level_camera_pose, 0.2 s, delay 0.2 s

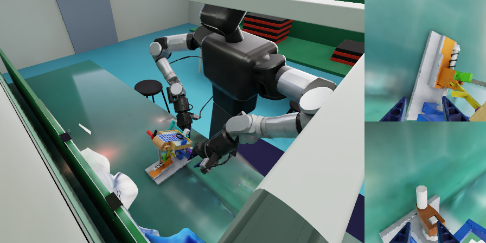R 30 804 774, 23 73 -65, 50 -66 -56, 29. L 44 705 534, -63 77 3, -72 -60 36, 40. Camera 871, 0 65 76, 100 0 0
R507701443523573435550434444029 L511676383437577503428440536040

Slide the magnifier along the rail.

R507701443523573435550434444030 L507667390453588498426461555040
